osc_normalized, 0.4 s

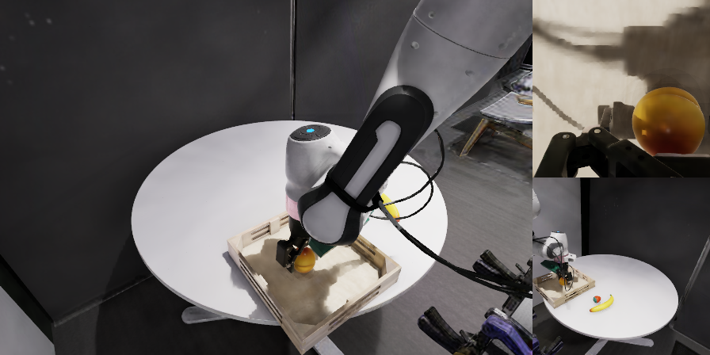R 544 207 28, 1 -2 -100, -2 100 -2, 84. Camera 205 537 602, 68 -46 -57, -59 -81 -4

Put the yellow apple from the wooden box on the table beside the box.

[0.001, 0.003, -0.002, 0.002, -0.002, -0.004, 0.03]
